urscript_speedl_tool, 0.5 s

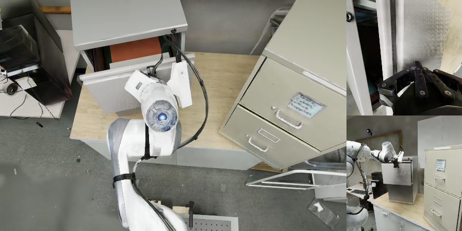R -79 722 417, -15 72 68, 15 70 -70, 0. Camera 1299, -1 93 37, 100 1 0

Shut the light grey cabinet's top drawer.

speedl(in_tool([0.000, -0.085, 0.085, 0.00, 0.00, 0.00]), a=5)
rq_move(255)
